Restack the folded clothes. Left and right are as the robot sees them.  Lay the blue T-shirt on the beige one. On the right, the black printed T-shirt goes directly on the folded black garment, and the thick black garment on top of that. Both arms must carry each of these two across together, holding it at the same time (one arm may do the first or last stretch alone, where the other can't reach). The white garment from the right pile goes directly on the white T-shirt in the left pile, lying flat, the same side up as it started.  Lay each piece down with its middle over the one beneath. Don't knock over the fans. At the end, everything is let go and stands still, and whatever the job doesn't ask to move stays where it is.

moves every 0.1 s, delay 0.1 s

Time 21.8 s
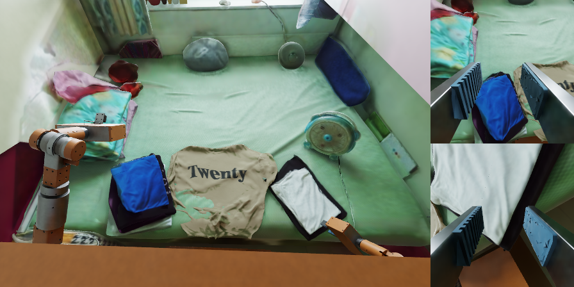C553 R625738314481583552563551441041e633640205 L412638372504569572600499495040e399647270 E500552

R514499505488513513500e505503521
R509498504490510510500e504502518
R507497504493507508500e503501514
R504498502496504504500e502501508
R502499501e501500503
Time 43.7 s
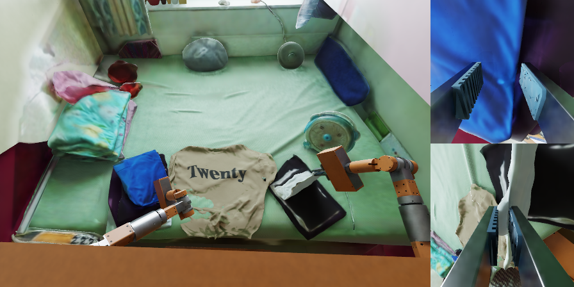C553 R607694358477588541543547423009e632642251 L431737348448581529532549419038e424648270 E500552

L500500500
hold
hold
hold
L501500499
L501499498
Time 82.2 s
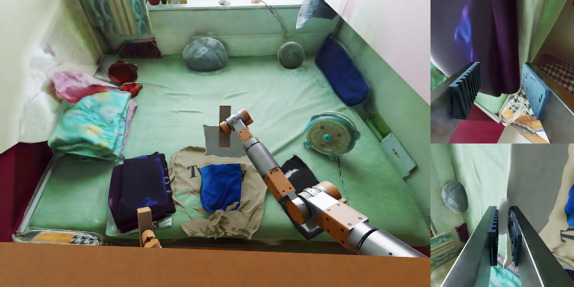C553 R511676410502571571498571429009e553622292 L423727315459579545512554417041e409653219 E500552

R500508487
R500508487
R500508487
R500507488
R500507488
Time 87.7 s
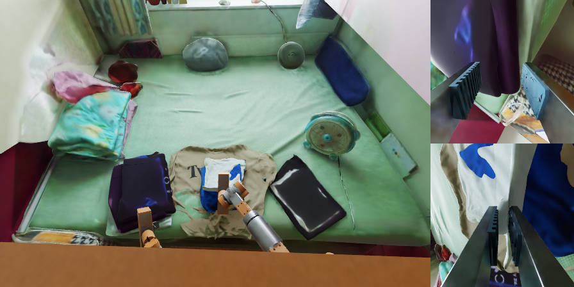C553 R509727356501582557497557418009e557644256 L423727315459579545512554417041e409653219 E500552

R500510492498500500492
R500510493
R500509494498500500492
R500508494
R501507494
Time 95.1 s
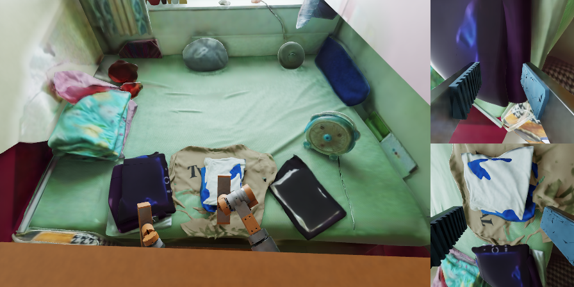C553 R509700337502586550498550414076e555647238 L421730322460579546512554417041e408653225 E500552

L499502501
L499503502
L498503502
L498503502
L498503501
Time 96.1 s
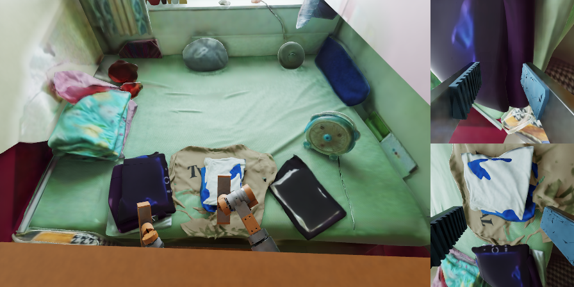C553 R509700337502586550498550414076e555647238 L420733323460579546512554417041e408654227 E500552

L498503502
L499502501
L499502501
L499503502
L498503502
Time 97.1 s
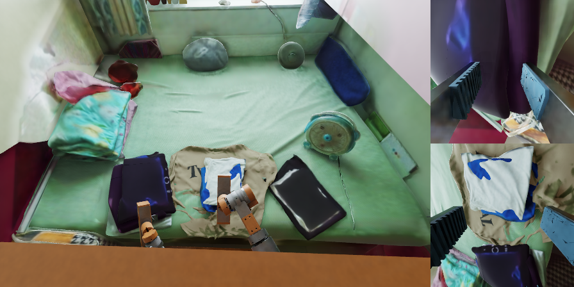C553 R509700337502586550498550414076e555647238 L419735325460579546512554417041e407654228 E500552

L498503502
L498503502
L499503501
L499503501
L498503502
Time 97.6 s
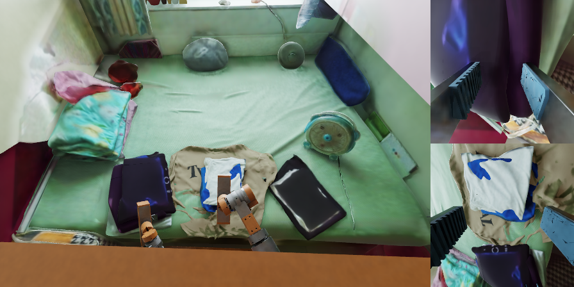C553 R509700337502586550498550414076e555647238 L418737325460579546512554417041e407654229 E500552

L499502501
L499502501
L498503502
L498502501
L499502501
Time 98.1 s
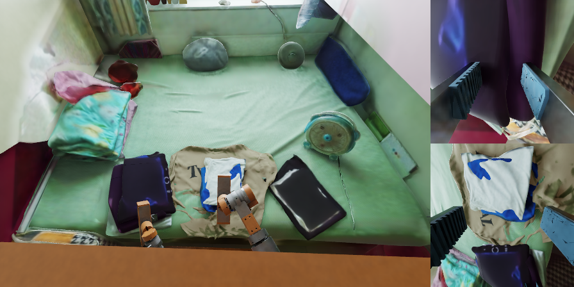C553 R509700337502586550498550414076e555647238 L417738326459579546512554417041e407654230 E500552

L499503501
L499502501
L500500500
hold
hold
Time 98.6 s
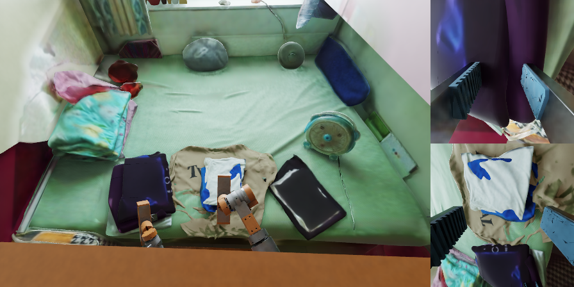C553 R509700337502586550498550414076e555647238 L417738327460579546512555417041e407654231 E500552

hold
L500501500500500500460
L500500501500500500460
L500500500500500500469
L500501499500500500481
L500502498500500500492
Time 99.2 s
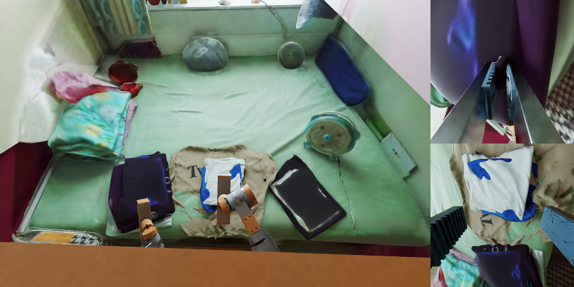C553 R509700337502586550498550414076e555647238 L417737328459578547512556418010e407654231 E500552

L500501499500500500492
L500501499500500500492
hold
L500500499
L500500499
L501500498
L500500500
L500500500
L501499500
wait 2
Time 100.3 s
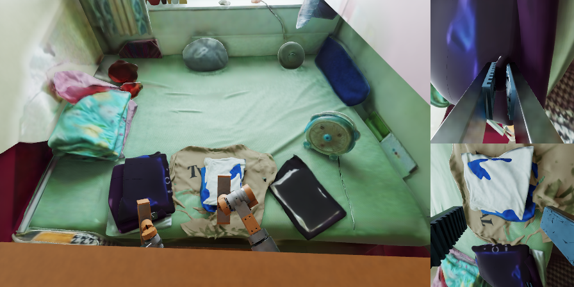C553 R509700337502586550498550414076e555647238 L417737328460578547512556418009e406654231 E500552

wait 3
L500496501
L500491503
L501482506499499499492
L501475510
L501468517499499499492
L500464521498499498492
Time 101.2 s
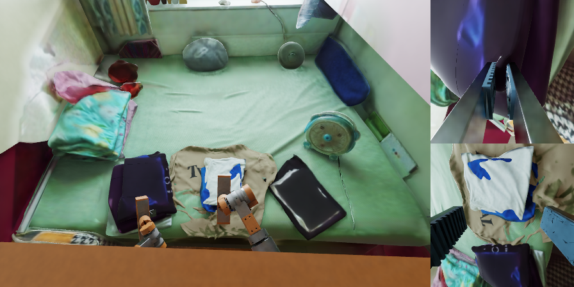C553 R509700337502586550498550414076e555647238 L417726331460581543513551415009e407654234 E500552

L498460527499499497492
L496459529499499497492
L496460531
L495459532500499497492
L493459532500499496492
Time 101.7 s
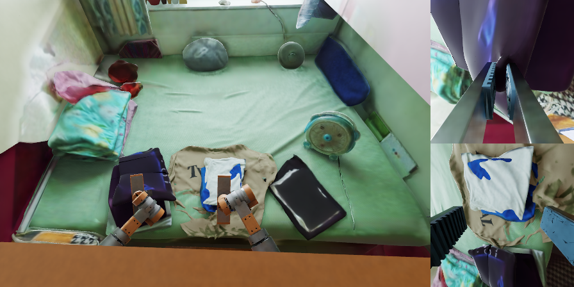C553 R509700337502586550498550414076e555647238 L416708344463584540516548414009e408653245 E500552

L492459533500499497492
L490459534500499497492
L490459534501499496492
L488460534501499496492
L487461535501499496492
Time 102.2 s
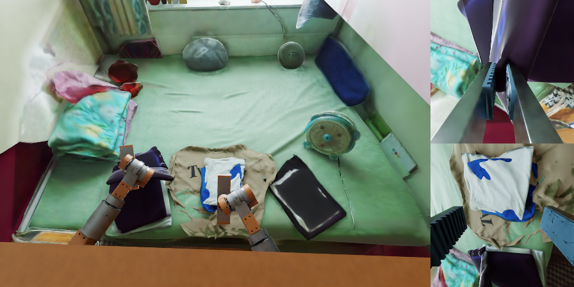C553 R509700337502586550498550414076e555647238 L412687361469587538521545413009e408650264 E500552

L485460536502500496492
L485461534502500496492
L483461535502499496492
L482463534502499496492
L480464534502500496492
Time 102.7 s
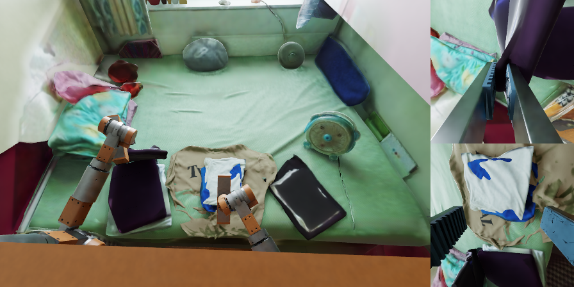C553 R509700337502586550498550414076e555647238 L404668379476589539525545414009e405642284 E500552

L480464534503500496492
L478463533503499496492
L477463531503500496492
L480459525502500496492
L484456520502499497492
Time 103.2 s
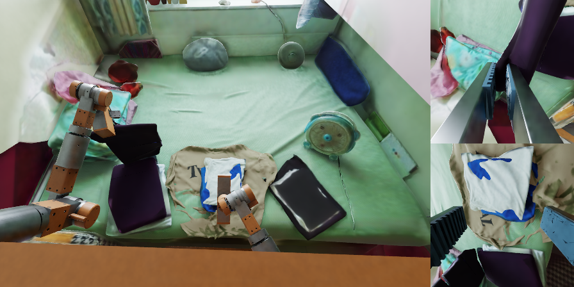C553 R509700337502586550498550414076e555647238 L394650395484589542528545415009e400630300 E500552

L491453512
L496450505
L499461503
L500474502
L500488501
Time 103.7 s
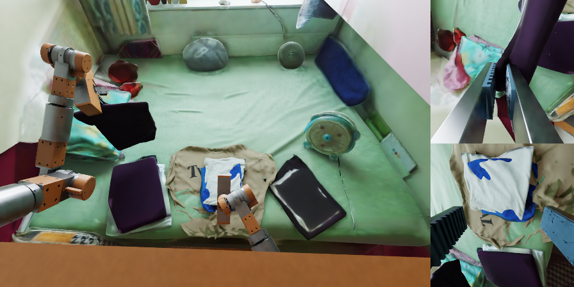C553 R509700337502586550498550414076e555647238 L392630398484589542529545416009e399620310 E500552

L499495501
hold
hold
hold
hold
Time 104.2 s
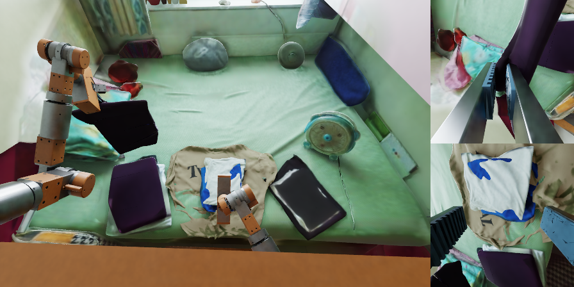C553 R509700337502586550498550414076e555647238 L392629398484589543529546416009e399618311 E500552

hold
hold
hold
hold
hold
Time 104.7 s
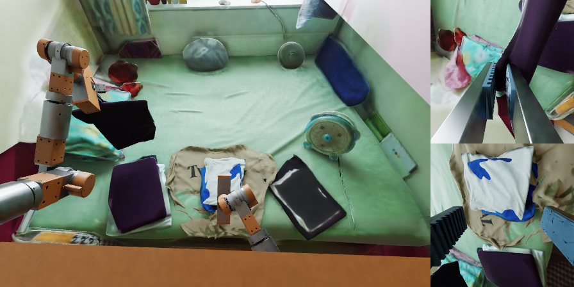C553 R509700337502586550498550414076e555647238 L392629398484589543529546416009e399618311 E500552

hold
hold
hold
hold
hold
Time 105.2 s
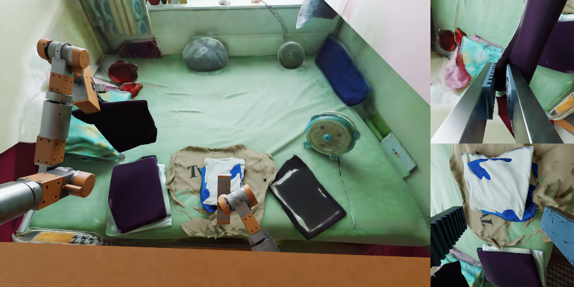C553 R509700337502586550498550414076e555647238 L392629398484589543529546416009e399618311 E500552

hold
hold
hold
hold
hold
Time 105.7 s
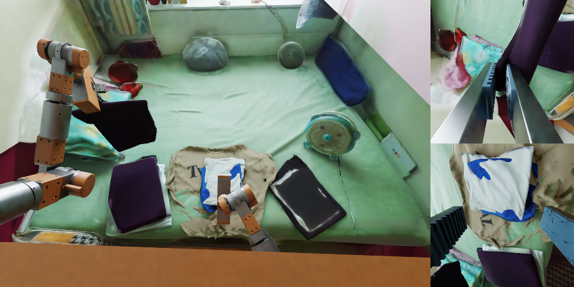C553 R509700337502586550498550414076e555646240 L392629398484589543529546416009e399618311 E500552

R497499502e499500504
R489494509499501503500e498498514
R478487518497501507500e497496528
R469478525496500510500e496493540
R462469530496499512500e495488549
R458460532495499513500e494483557
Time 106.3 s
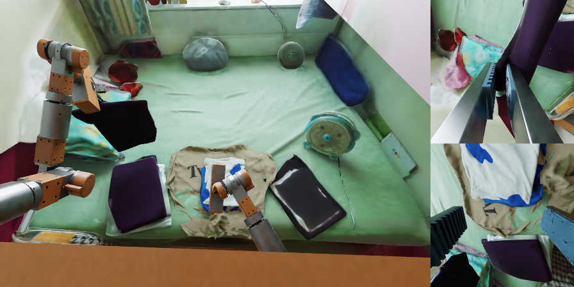C553 R496692346489589545491544411076e553642255 L392629398484589543529546416009e399618311 E500552

R455451532494498513500e493476562
R454443529493497513500e492469563
R456438523492496512500e493464560
R460433518493495510500e493459557
R465432512493495509500e493457551
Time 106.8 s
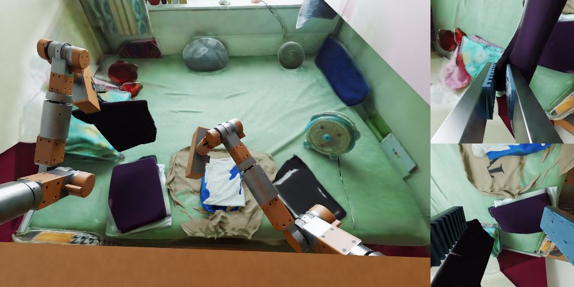C553 R471659359463588528488525404076e551624286 L392629398484589543529546416009e399618311 E500552

R470434507493496508500e494456544
R476440503494496506500e494459536
R482449500495496504500e495464527
R487462498496497503500e496473519
R493478499498498502500e499485510
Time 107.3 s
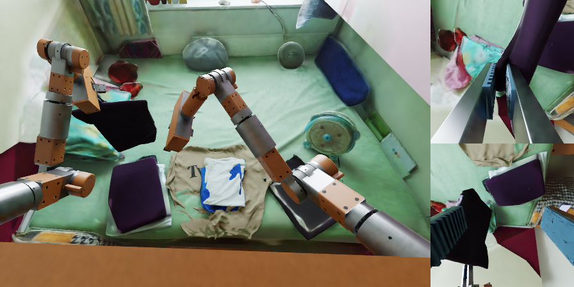C553 R460634360453587517492515402076e549609302 L392629398484589543529546416009e399618311 E500552

R498492500e500494504
hold
hold
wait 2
L503499500e499500500
L512494500501502501492e497498501
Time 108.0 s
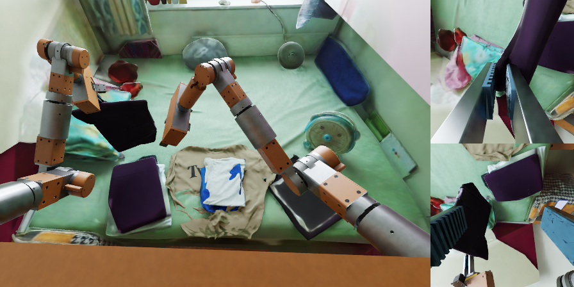C553 R460632360452586516493515401076e549605304 L393628398484589543529546416009e398618312 E500552

L524489500502504503492e494497502
L534486498503506504492e492495503
L543486493503507504492e490494504
L548491487502508505492e489493504
L551497480501510506492e488492504
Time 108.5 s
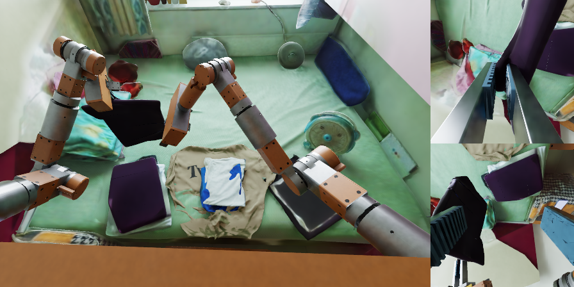C553 R460632360452586516493515401076e549605304 L415622393484586549515551416009e393615313 E500552

L550504472500511507492e488492504
L546511465498511507492e489492504
L539517461497510507492e490492503
L531520459497509507492e491493503
L523521459496508507492e492494502
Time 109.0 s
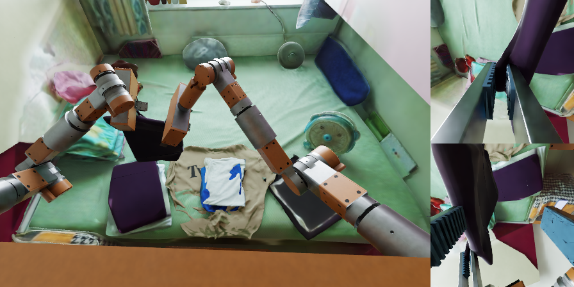C553 R460632360452586516493515401076e549605304 L435629374483585549495549413009e389612315 E500552

L515519464496507506492e494495502
L509515473497505504492e495496501
L504509484498503503492e497498501
L501503494e499499501
hold
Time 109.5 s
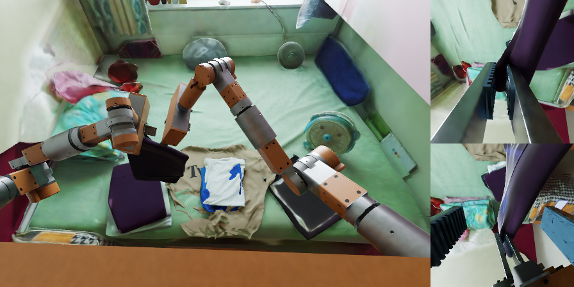C553 R460632360452586516493515401076e549605304 L439635362481586547484544412009e386610316 E500552

hold
hold
hold
R498504501
R495507501
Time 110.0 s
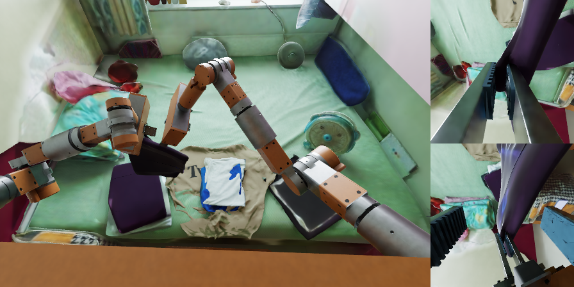C553 R459633360452586516492514401076e548605304 L439635362481586547484544412009e386610316 E500552

R494510501
R493512502
R494512502
R496508500
R496508500e493503493
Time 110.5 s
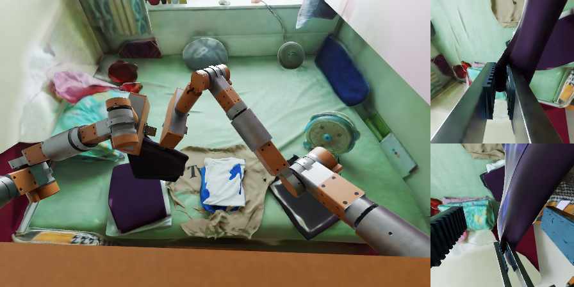C553 R456637361452586516492514401076e547605303 L439635362481586547484544412009e386610316 E500552

R495509501e492502493
R494508500
R496507501
R496507501
R496506500
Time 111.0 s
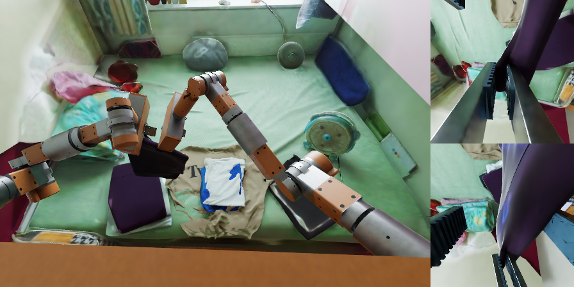C553 R454642362452586516493514401076e544606301 L439635362481586547484544412009e386610316 E500552

R497506500
R497505500
R497504501
R498504501
R499504500
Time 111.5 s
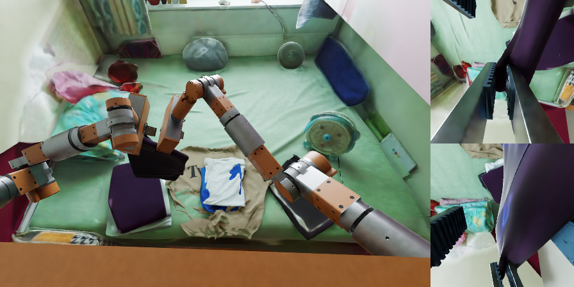C553 R453644362452586516493514401076e544606301 L439635362481586547484544412009e386610316 E500552

R498504500
R498504500
R498504500
R498503500
R498503500
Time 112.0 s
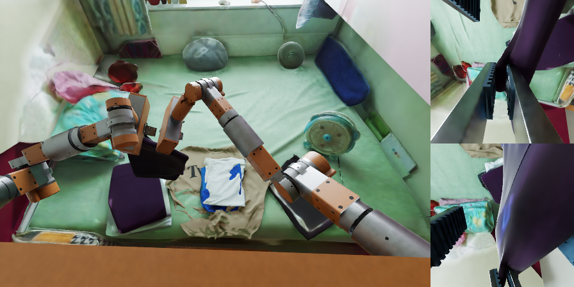C553 R452646362452586516492514401076e543605300 L439635362481586547484544412009e386610316 E500552

R498503501e495501495
R499503501e495501495
R497503499
R498504500
R499503500
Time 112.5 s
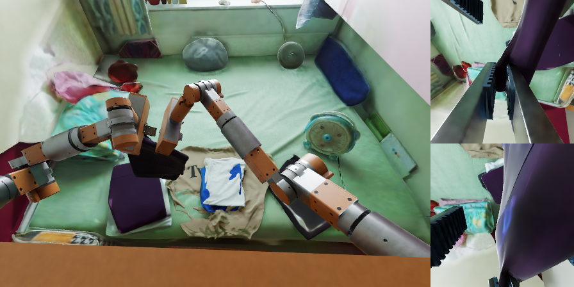C553 R451648363452586516493514401076e541605299 L439635362481586547484544412009e386610316 E500552

hold
hold
hold
hold
hold
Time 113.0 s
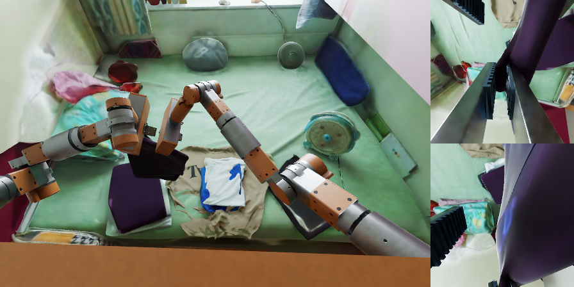C553 R451648363452586516493514401076e541605299 L439635362481586547484544412009e386610316 E500552

R500500500500500500460
R499500500500500500460
R500500500500500500460
R500500500500500500460
R500500500500500500460
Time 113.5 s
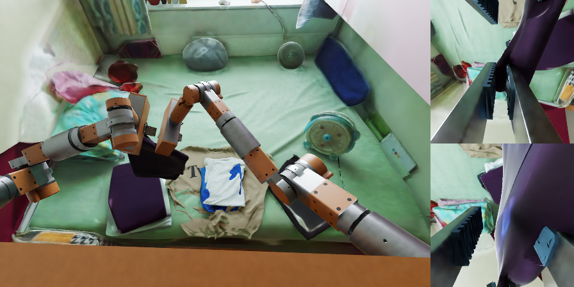C553 R450648362452587515494514401030e541605299 L439635363480586547486545412009e386610316 E500552

R500500500500500500471
R500500500500501500478
R500500500500501500478
R500500500500500500478
hold
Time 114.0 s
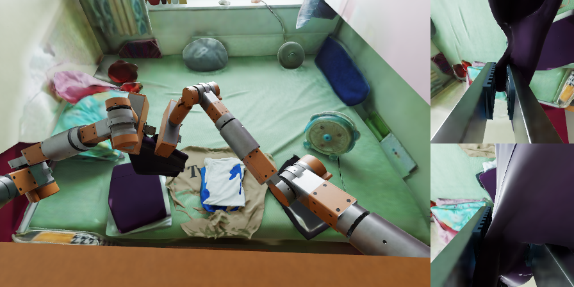C553 R450649361452587515494514401023e541606298 L438635363480586547485545412009e386610316 E500552

hold
hold
hold
hold
R505500501 L505500501500500499492
R511499503500500498490 L510499503
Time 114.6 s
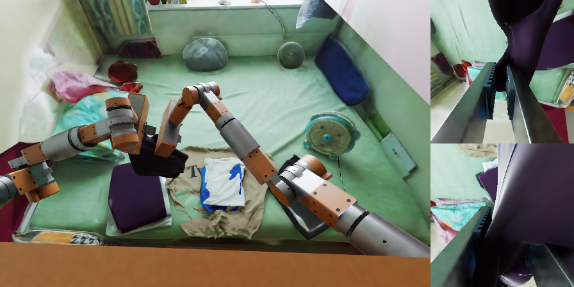C553 R451649361452587515494513401023e541606299 L439635363481586547485545412009e388611316 E500552

R513499504 L511498503500499498492e521515496
R514498504500500498490 L512499503e525520493
R514499503 L515501502500500497492
R514498503500501498490 L514499503
R514498503 L513498503500500498492e521510497
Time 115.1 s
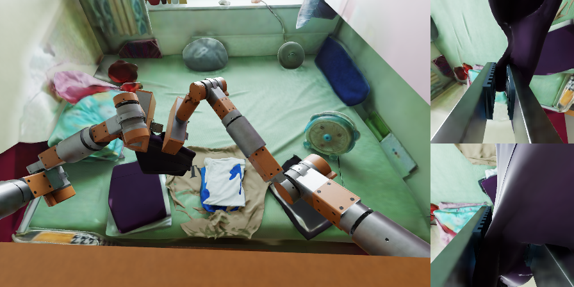C553 R458647363455588515494513401023e544607300 L446634364484587547487546412009e396615315 E500552

R508499503 L508499502e519513494
R509500503500499499490 L508501501
R512499503500500498490 L512500502500499498492
R514498504 L513499503e518506497
R514498503500500498490 L513499503500500498492e519508496
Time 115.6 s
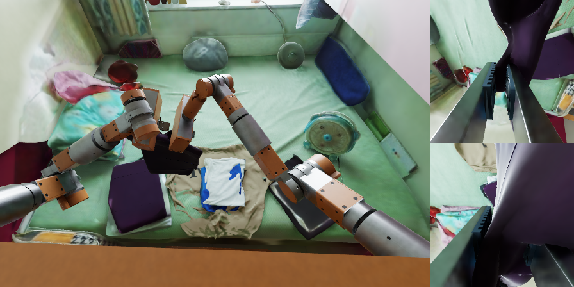C553 R464646364458589515494514401023e547608301 L452633366486587547488546412009e404618314 E500552

R515499503 L514499502
R513498504500500498490 L513499503500500498492
R514498504e502502499 L512499504500500498492
R510498503e500503498 L509499502e514505497
R509499502500500499490 L509499502500500499492e516506496
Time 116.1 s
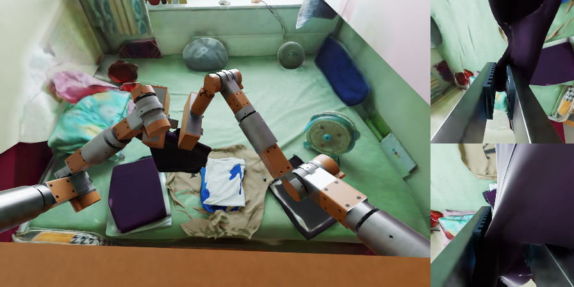C553 R471645366460591515494514401023e550609302 L458632367488587547489546412009e411619313 E500552

R513499503 L512499503500499497492
R514499504501500498490 L513499503
R514499503500500498490 L513499503500500498492
R514498503500500498490 L513499503
R514498504 L512499503500499498492e516502497
